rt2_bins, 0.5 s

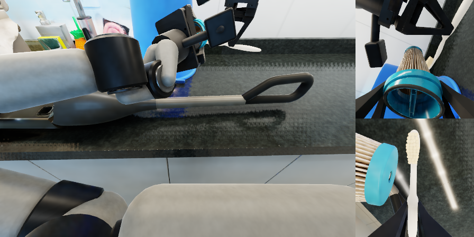R 473 -90 173, 0 0 -100, 91 -41 0, 12. L 431 16 198, 87 -50 0, -21 -36 -91, 59. Base. Camera 63 58 290, 70 0 -71, 0 -100 0

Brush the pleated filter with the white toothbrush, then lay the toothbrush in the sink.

0 122 127 136 127 126 128 255 128 128 128 128 128 128 203 128 128 128
